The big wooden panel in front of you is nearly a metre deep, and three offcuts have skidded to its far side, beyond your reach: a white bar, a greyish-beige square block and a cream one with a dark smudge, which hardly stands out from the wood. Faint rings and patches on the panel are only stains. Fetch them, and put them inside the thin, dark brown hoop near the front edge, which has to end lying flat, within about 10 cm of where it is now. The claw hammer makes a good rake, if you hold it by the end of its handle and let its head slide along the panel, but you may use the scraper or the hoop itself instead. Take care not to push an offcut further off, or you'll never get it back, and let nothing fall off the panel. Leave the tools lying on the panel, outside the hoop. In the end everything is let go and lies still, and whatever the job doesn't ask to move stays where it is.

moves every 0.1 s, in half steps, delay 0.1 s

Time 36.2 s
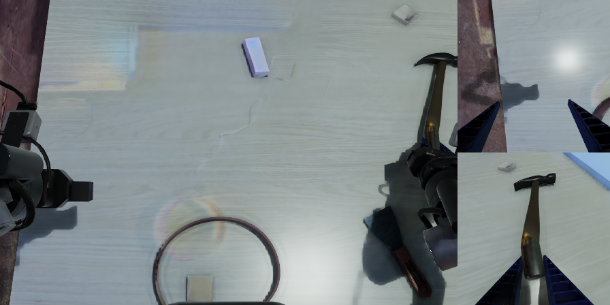C571 R618710331519557580597500476031e622665214 L440685295500596527600500501103e388620241

R496500501
R496500501
R496500501
R496500501
hold
R506500523
R513500546500502500490
R526498577
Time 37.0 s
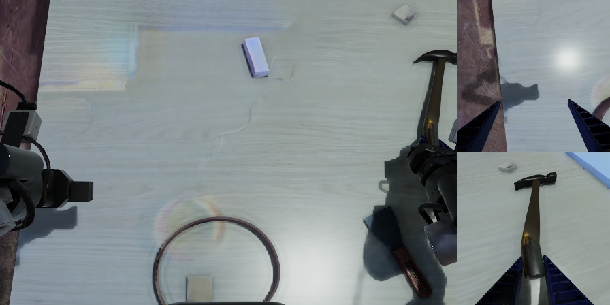C571 R619710334519557580597501477031e622664217 L440685295500596527600500501103e388620241

R536498598
R541498605
R541500605
R533500596
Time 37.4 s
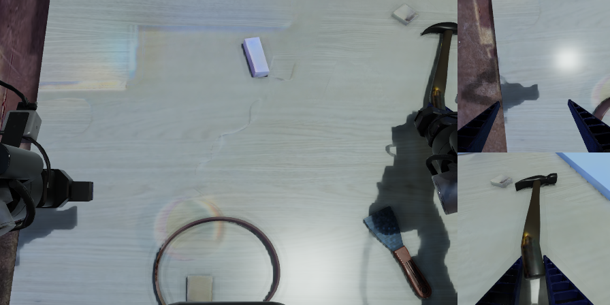C571 R625710354519557580597500477031e619665234 L440685295500596527600500501103e388620241

R528498587
R490498562500498500490
R456500543500496500490
R430502533500490500490
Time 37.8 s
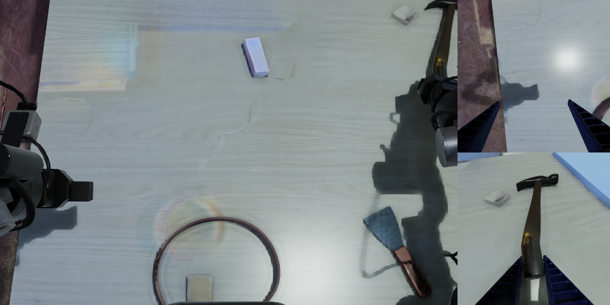C571 R627709369519557580597500477031e612666249 L440685295500596527600500501103e388620241

R423500528500490500490
R441500509500484500490
R458498492500478500490
R499502458500468498490
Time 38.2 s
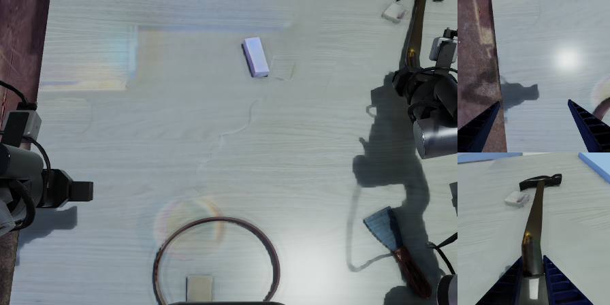C571 R613709373510557582599500488031e610666251 L440685295500596527600500501103e388620241

R524502432498458500490
R535504416498462500490e545482424
R529504412500468500490e533494426
R507504400498482500490
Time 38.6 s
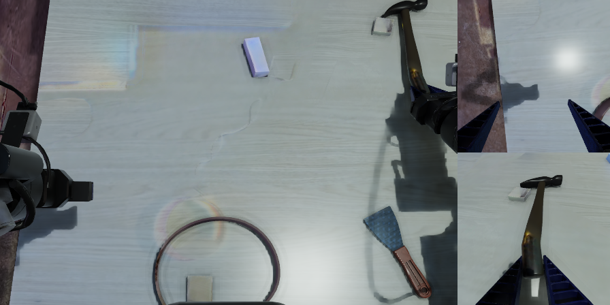C571 R616709359486557581598500517031e618662238 L440685295500596527600500501103e388620241

R491504390498492500490
R472506385498494498490
R470506385
R470504383e501484389
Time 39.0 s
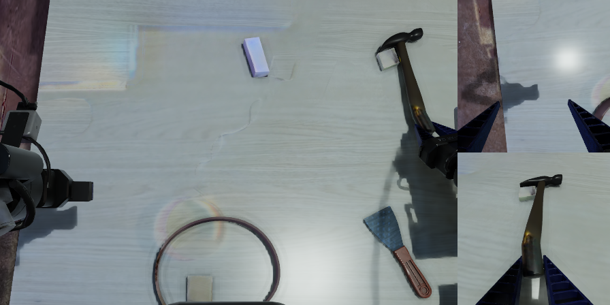C571 R614709337481557580597500523031e624657217 L440685295500596527600500501103e388620241

R472504383e488498386
R472502387
R473502391
R482502414500502500490
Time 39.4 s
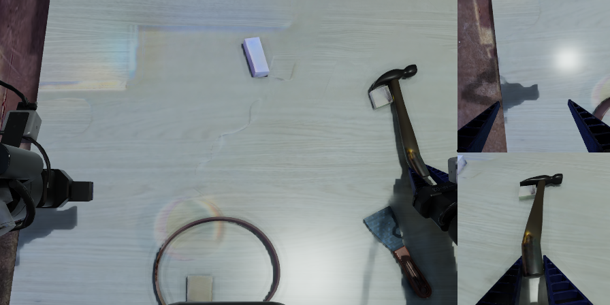C571 R608709314481557580597500524031e622655195 L440685295500596527600500501103e388620241

R490502437500504500490
R512502474500516500490
R533502503500526498490
R541500518500530498490
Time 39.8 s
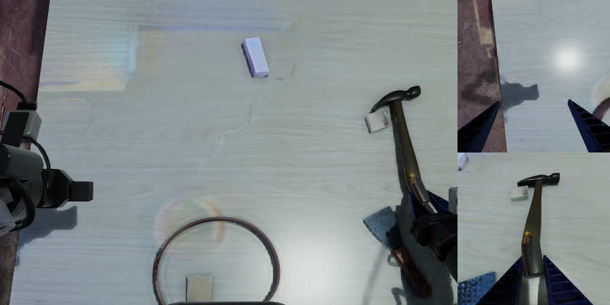C571 R608710304488557581599500515030e617657184 L440685295500596527600500501103e388620241

R542498522500532500490
R527506516500520500490
R512514510500510500490
R505514503
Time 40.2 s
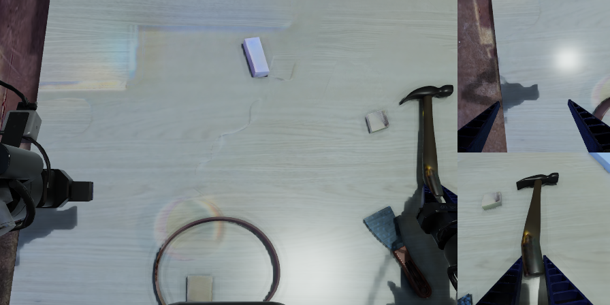C571 R615710308503557582600500497031e616664186 L440685295500596527600500501103e388620241

R504508497
R504504497
R504504497
R504504497
R504504497
R504504497
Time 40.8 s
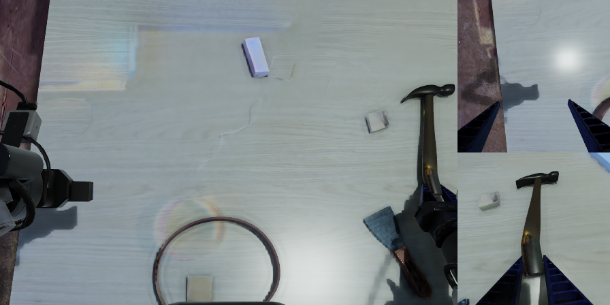C571 R616711308504557582600500496030e616665187 L440685295500596527600500501103e388620241

R504504497
R502502498
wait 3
R500500500500500500535
R500500500500500500535
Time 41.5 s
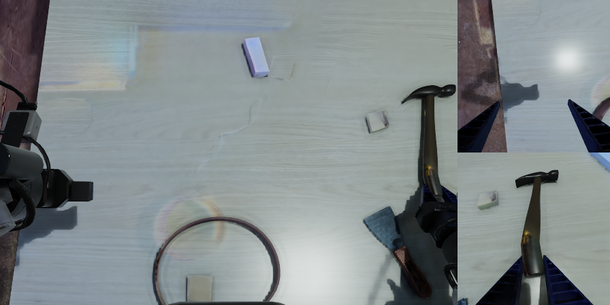C571 R616711308504557582600500495033e616665187 L440685295500596527600500501103e388620241

R495474505500500502528
R491448509500500502508
R484432525496496499508
R475432532488494500508
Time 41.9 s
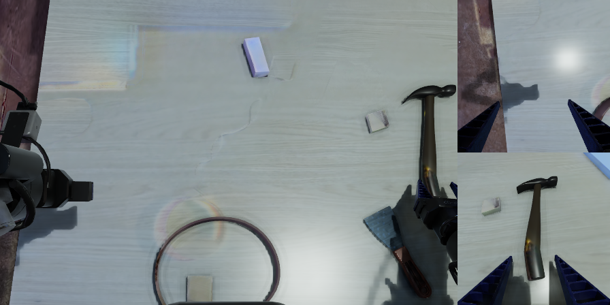C571 R615706309504559580600501495065e618661190 L440685295500596527600500501103e388620241

R465452548476490500500
R464482554463486498500
R459496559455484497500
R469502549463490498500
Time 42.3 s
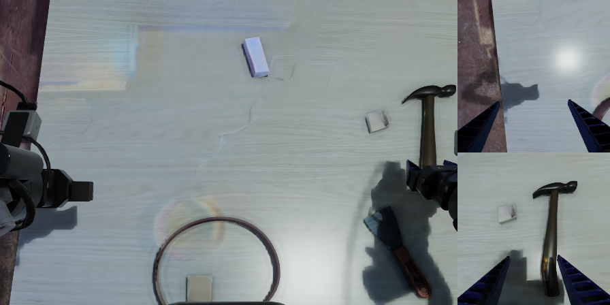C571 R607699318497576565600501504071e626645210 L440685295500596527600500501103e388620241

R487498536475494496500
R501498516483498495500e496556553
R475496534478494499500e485586587
R468490539478490499500
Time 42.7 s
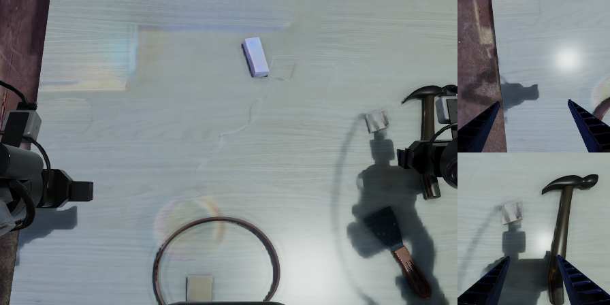C571 R604700323497588548600499507071e623635232 L440685295500596527600500501103e388620241

R455490552465486497500
R453494560457486495500
R446490567455486495500
R463488548467492495500
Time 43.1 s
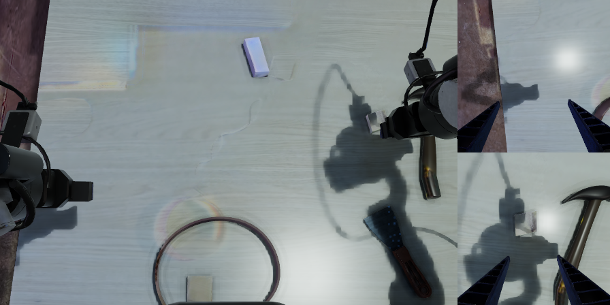C571 R596701333497598521598499518071e609644259 L440685295500596527600500501103e388620241

R477490532475496496500e391454580
R490494516488498498500
R501494506
hold
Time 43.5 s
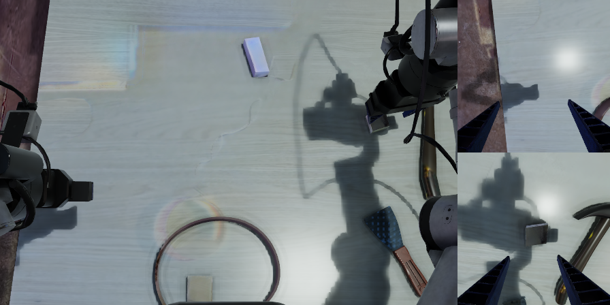C571 R592700338499600506598500521071e591639275 L440685295500596527600500501103e388620241

R498496502
R498496502
R498496502
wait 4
R501522508504500501500
R502546514
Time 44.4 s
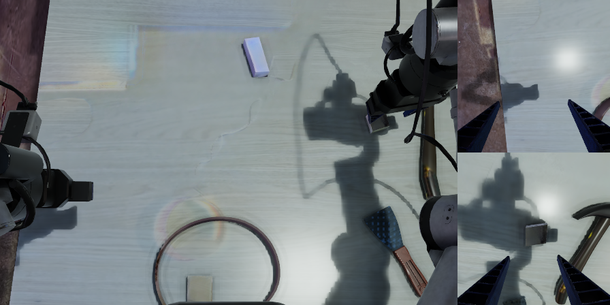C571 R592700339499600507598500522071e591639275 L440685295500596527600500501103e388620241

R505556507502502502500
R503552508502500502500
R503542504
R502532500
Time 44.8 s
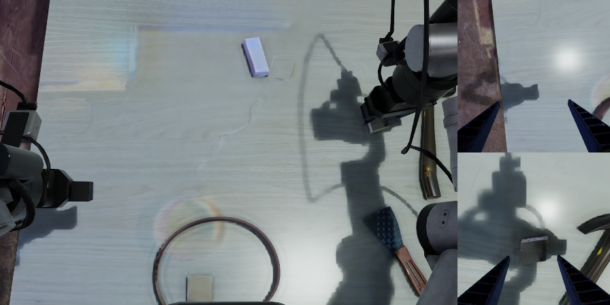C571 R592710341497599510598500522071e592643274 L440685295500596527600500501103e388620241

R504518497500502498460
R502510498500502498460
R502504498500500500460
R504504497500500500461e506490497
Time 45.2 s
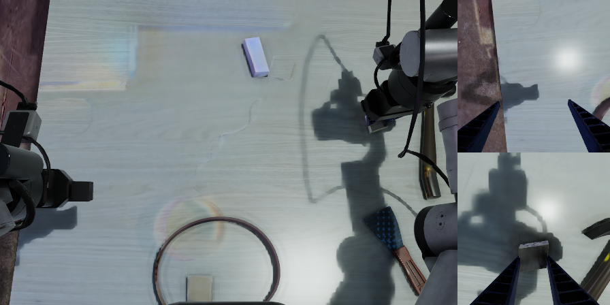C571 R592712342498599511598500522039e592645274 L440685295500596527600500501103e388620241

R497484494500500500461e510482496
R494466491498500498461
R489448492
R487442492
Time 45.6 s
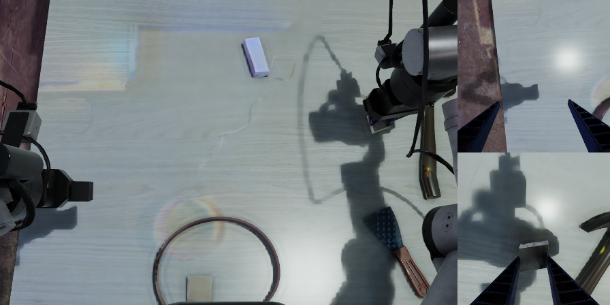C571 R592708340498600510598500521039e593642274 L440685295500596527600500501103e388620241

R489464496
R494488499
hold
hold
